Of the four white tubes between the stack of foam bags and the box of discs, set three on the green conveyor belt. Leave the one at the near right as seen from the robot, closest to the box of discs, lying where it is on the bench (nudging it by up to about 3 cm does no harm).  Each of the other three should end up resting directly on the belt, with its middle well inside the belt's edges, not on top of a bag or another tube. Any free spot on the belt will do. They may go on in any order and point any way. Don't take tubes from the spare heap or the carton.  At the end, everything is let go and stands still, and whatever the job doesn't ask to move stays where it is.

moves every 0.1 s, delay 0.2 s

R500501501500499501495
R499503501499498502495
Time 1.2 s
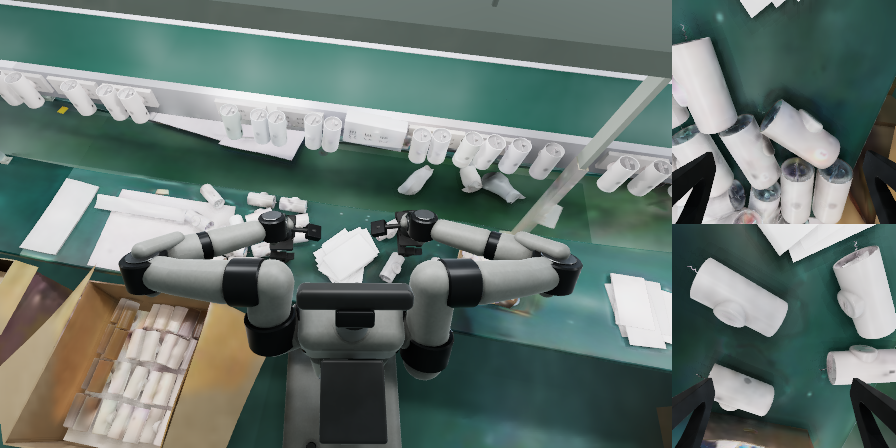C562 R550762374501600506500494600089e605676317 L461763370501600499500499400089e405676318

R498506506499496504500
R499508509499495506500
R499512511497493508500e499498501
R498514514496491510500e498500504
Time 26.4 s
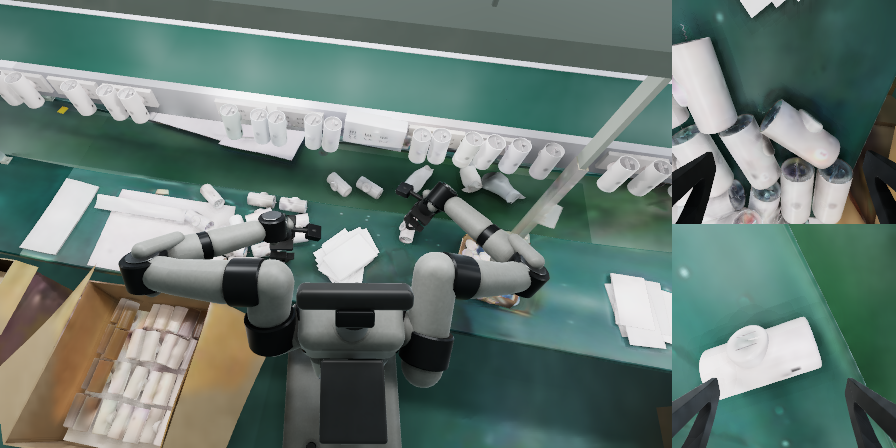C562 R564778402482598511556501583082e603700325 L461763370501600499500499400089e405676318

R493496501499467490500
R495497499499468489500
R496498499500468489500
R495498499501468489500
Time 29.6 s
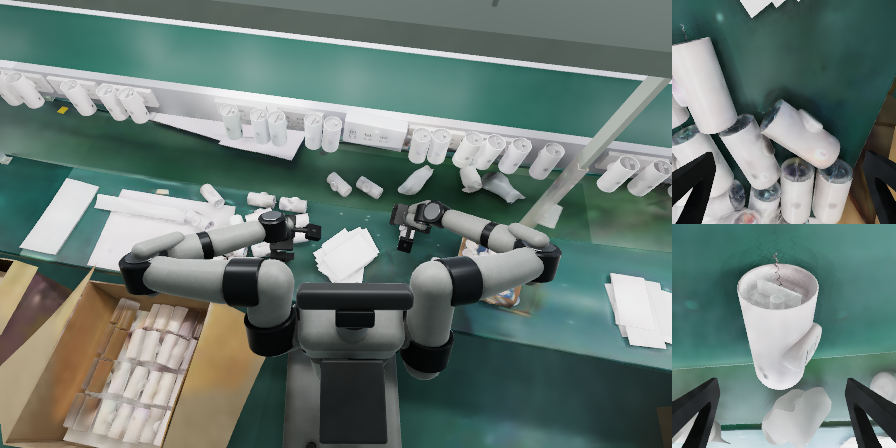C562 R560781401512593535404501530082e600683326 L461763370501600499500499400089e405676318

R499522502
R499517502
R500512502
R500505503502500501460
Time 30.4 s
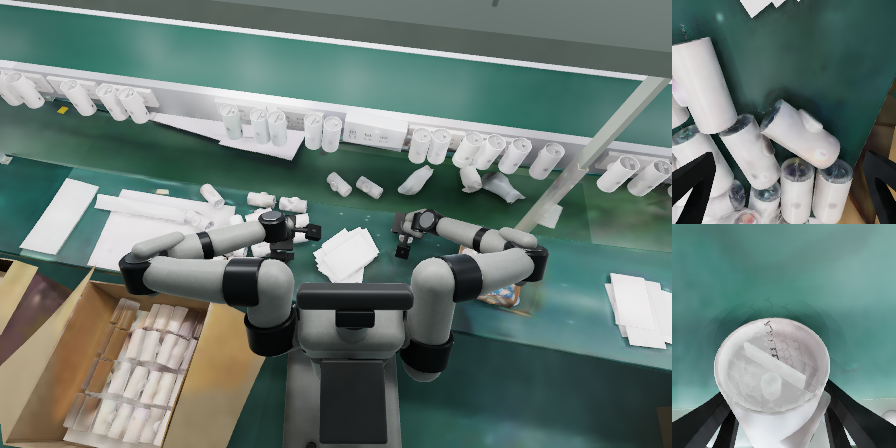C562 R560791401511593536404500529051e599690328 L461763370501600499500499400089e405676318

R501501501501501500482
R501487503
R501472505
R502461507
R505455511
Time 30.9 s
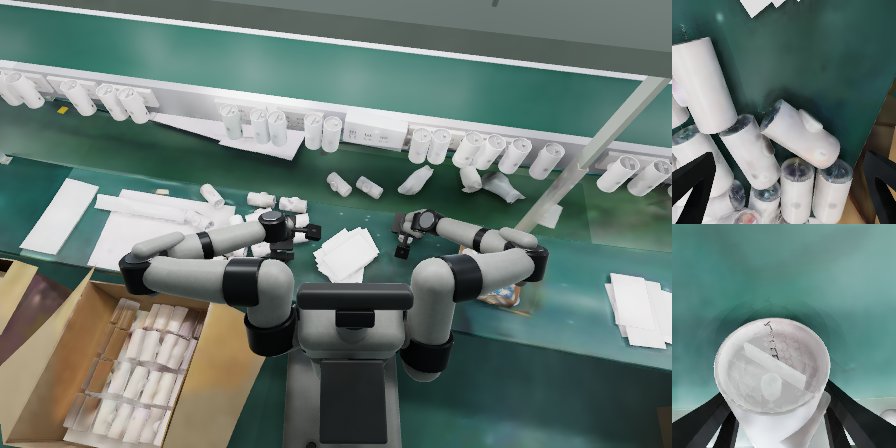C562 R559790401510593535404499529051e599689328 L461763370501600499500499400089e405676318

R505472508
R504489503
R503499499
R502501498
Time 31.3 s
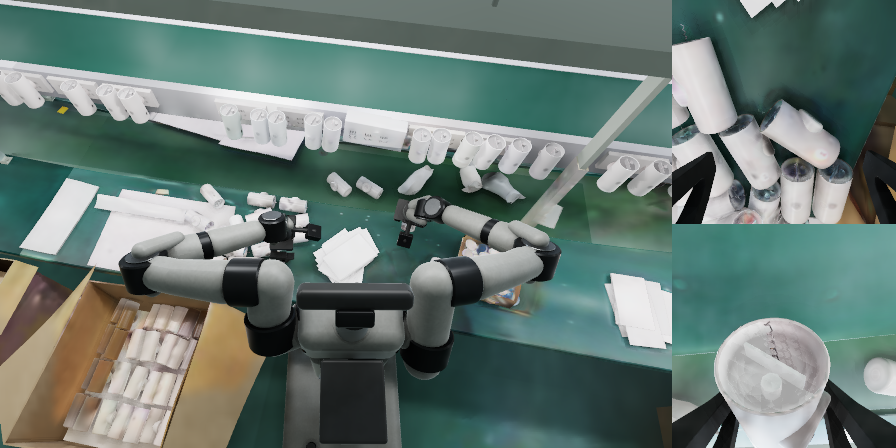C562 R560776405510592538404499529051e600682326 L461763370501600499500499400089e405676318

R503501498
R502501498
R502500498
hold
hold
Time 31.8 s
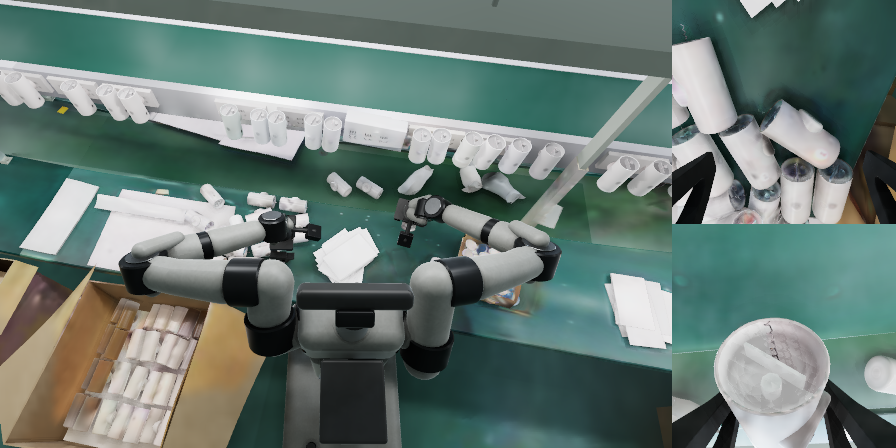C562 R560776405511592537404499529051e600682326 L461763370501600499500499400089e405676318

hold
hold
R504500505
R510500511501501500490
R524503526
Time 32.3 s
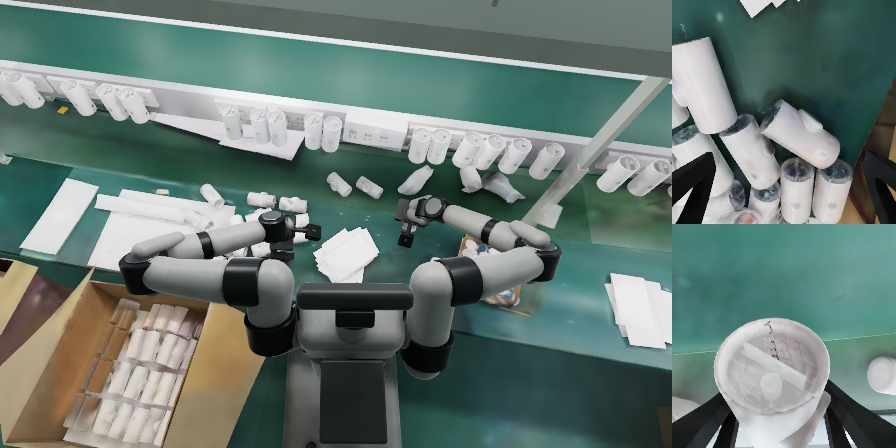C562 R561776404511592537404500529051e600682326 L461763370501600499500499400089e405676318

R532504537503502501490
R539507541503502500490
R539509540502501500490
R536511539502501501490
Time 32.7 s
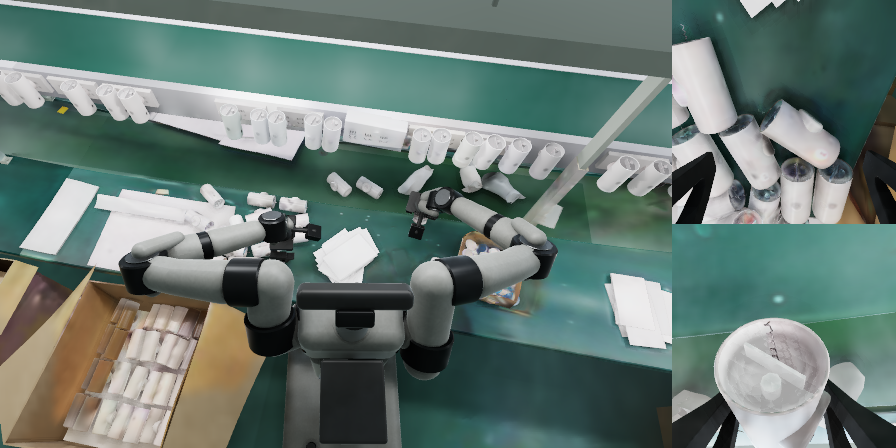C562 R573778414514592537406501533051e599684329 L461763370501600499500499400089e405676318

R533513539502502501490
R522518531
R512523525501500501490
R500524516
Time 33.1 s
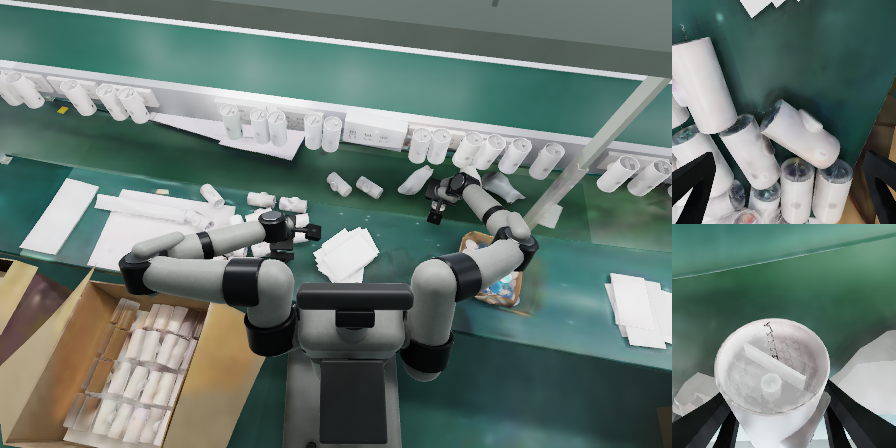C562 R593783430517591538407502537051e593692337 L461763370501600499500499400089e405676318

R496523511
R494516507
R494511505
R494504504501499501527
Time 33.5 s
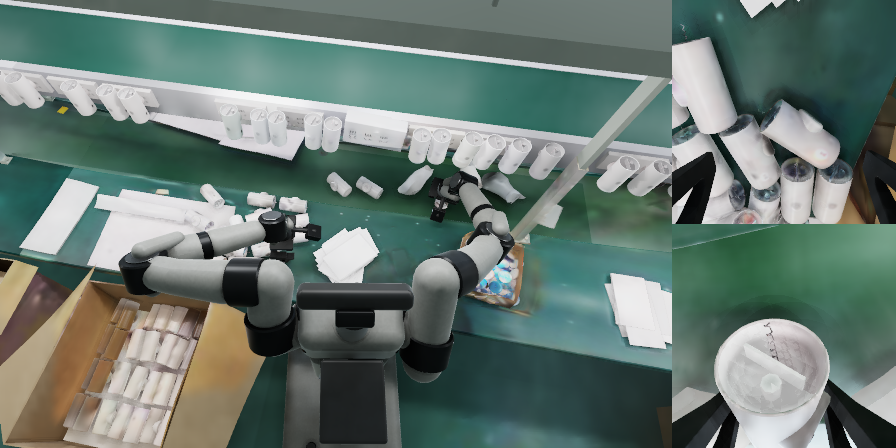C562 R595790434517591539407502537051e587698343 L461763370501600499500499400089e405676318

R496500503501499501527
R497499503502500501522
R498499503501500501505
R498498503
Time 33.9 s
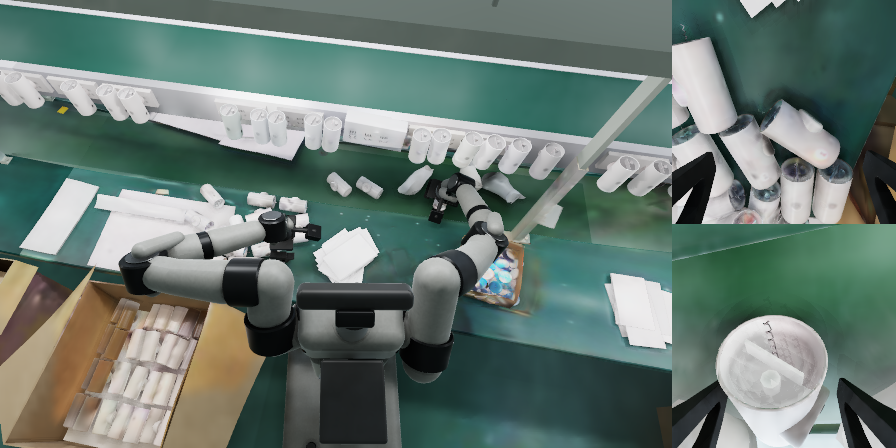C562 R594793434516591538407502536073e585700344 L461763370501600499500499400089e405676318

R500499502
R497499502
R498499502
hold
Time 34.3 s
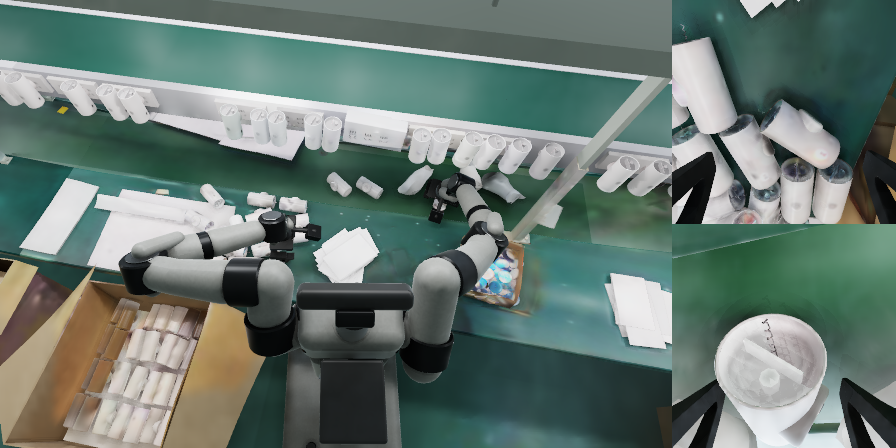C562 R594792435516591539407501536075e585700344 L461763370501600499500499400089e405676318

hold
hold
hold
hold
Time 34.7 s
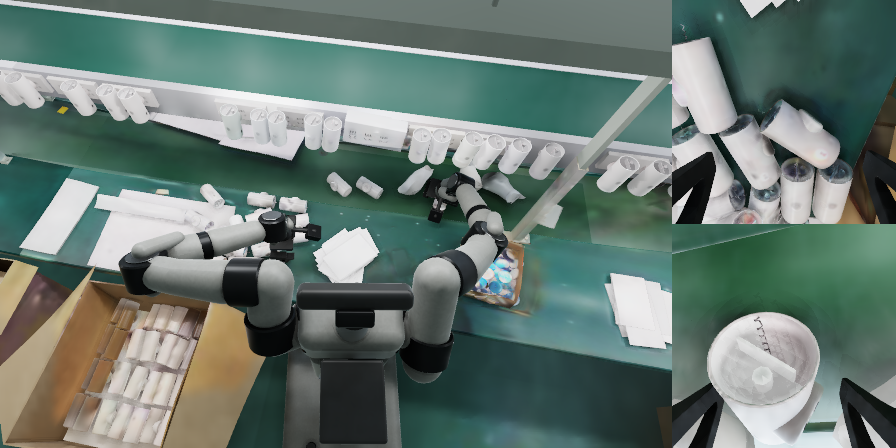C562 R593792435516591539407500536075e585700344 L461763370501600499500499400089e405676318

R500496499
R499492498
R499485494
R504478492
R502473486
R499472480
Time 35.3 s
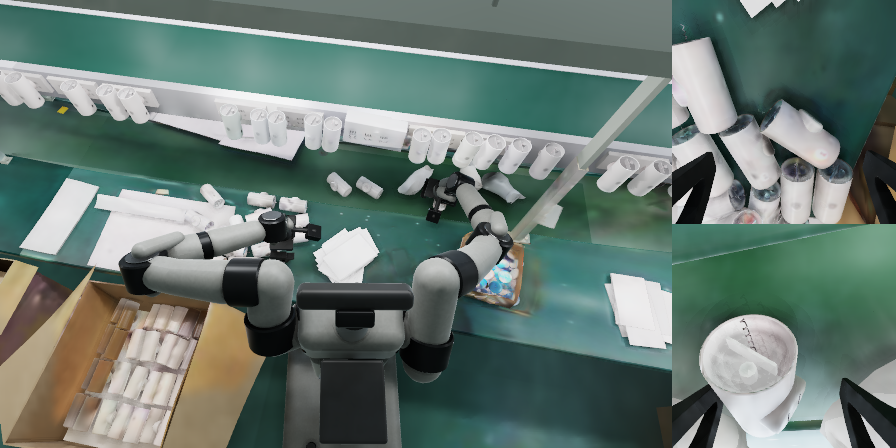C562 R590789433513591539406499535075e588698342 L461763370501600499500499400089e405676318

R489478467500502498514
R483483458500502498514
R478488453499501499509
R481490455
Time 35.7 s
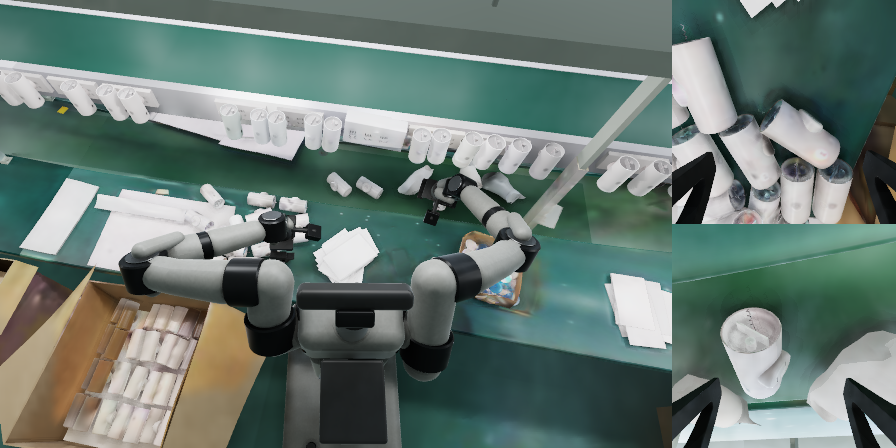C562 R584780424514591540406499535083e596689333 L461763370501600499500499400089e405676318

R489491469500502498500
R494494480
R502497491
R505500494
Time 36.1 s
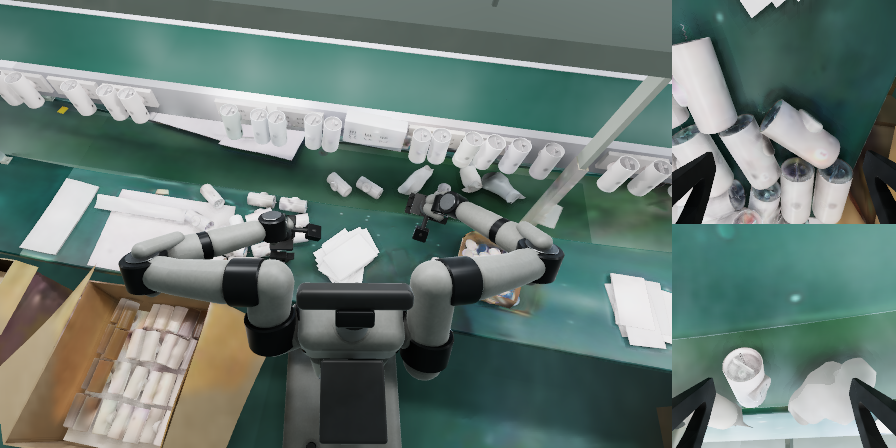C562 R574777410513591540406499534088e601682325 L461763370501600499500499400089e405676318

R505501497
R505501498
R504501498
R504501498
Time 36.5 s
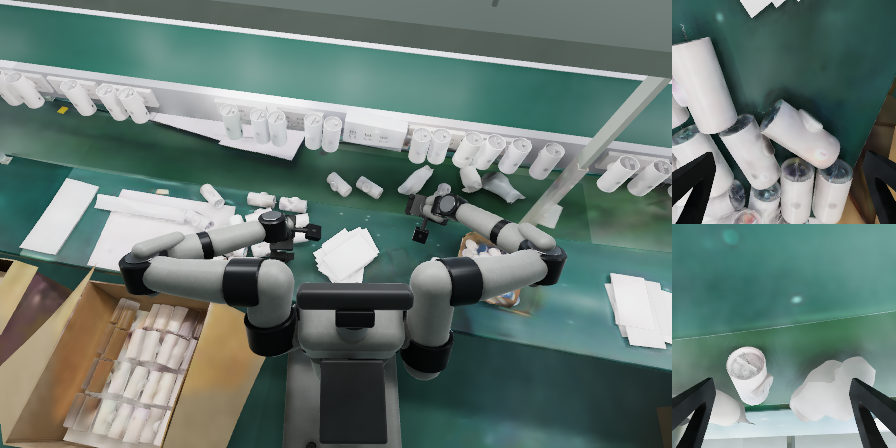C562 R574776409514591540406499534088e602681323 L461763370501600499500499400089e405676318

R503500498
R502500498
hold
hold
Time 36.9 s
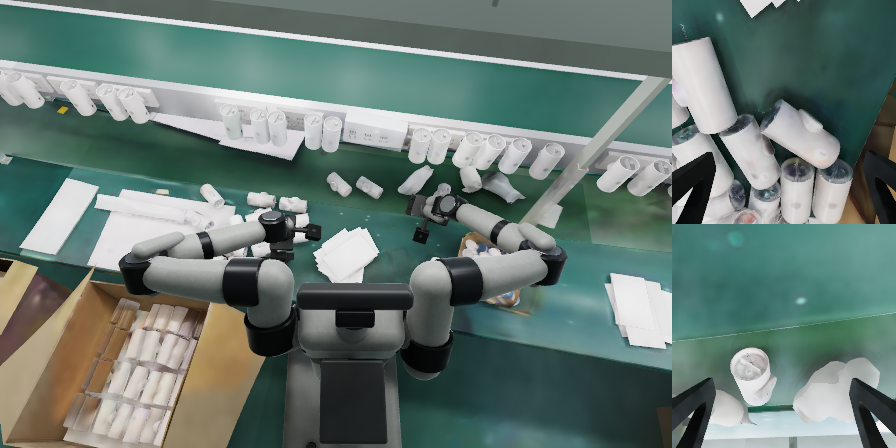C562 R575776408515591539406500535088e602681323 L461763370501600499500499400089e405676318

hold
hold
hold
hold
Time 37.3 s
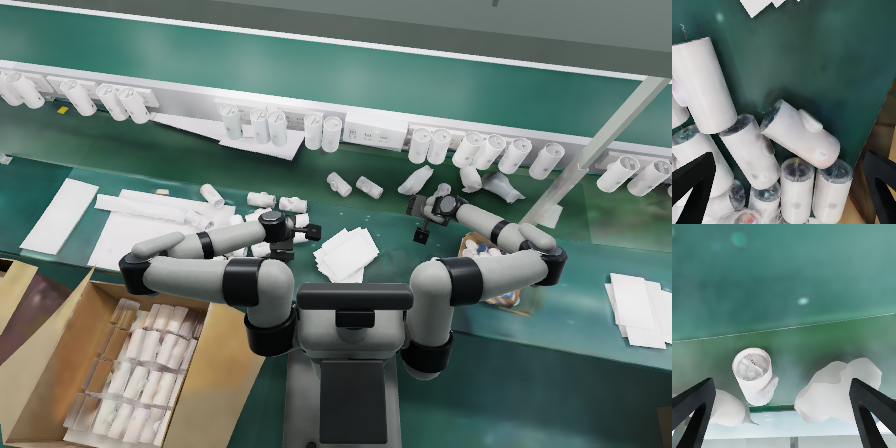C562 R575776408515591539406500535088e602681323 L461763370501600499500499400089e405676318

hold
hold
hold
hold
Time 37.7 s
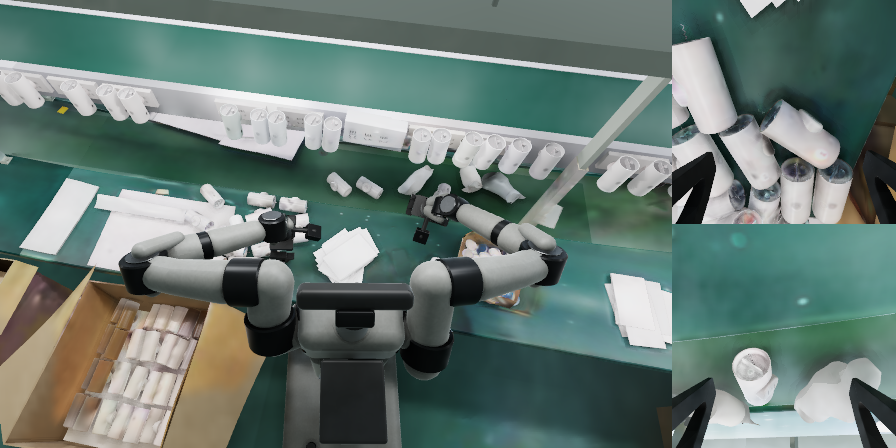C562 R575776408515591539406500535088e602680323 L461763370501600499500499400089e405676318

hold
hold
hold
hold
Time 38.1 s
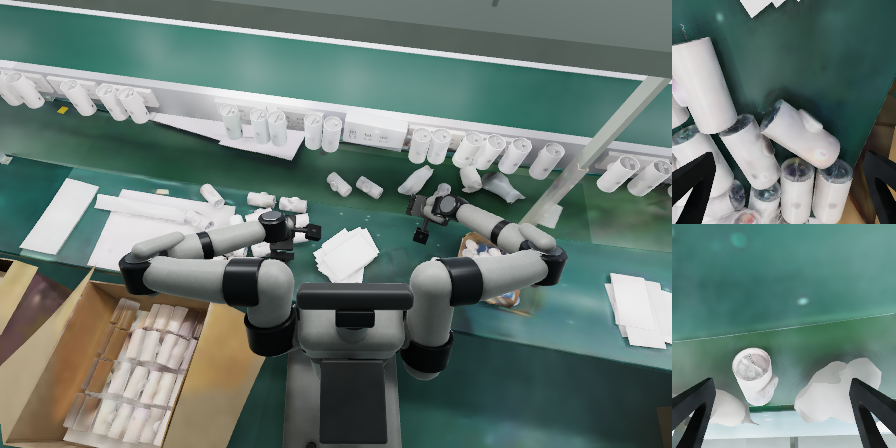C562 R575776408515591539407500535088e602680323 L461763370501600499500499400089e405676318

done
